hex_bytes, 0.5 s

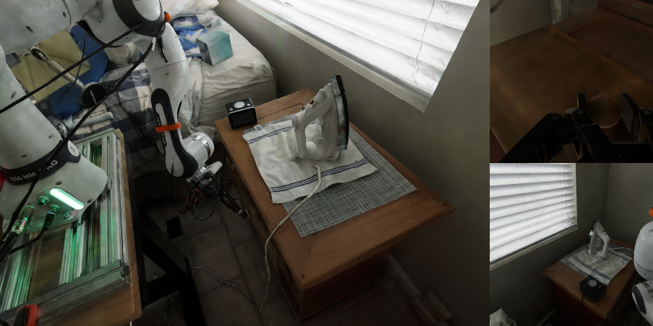R -115 743 434, 66 60 -46, -26 75 61, 37. Camera 832, -11 73 67, 99 15 0

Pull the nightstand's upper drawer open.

B228036DC7A89CD820FFE
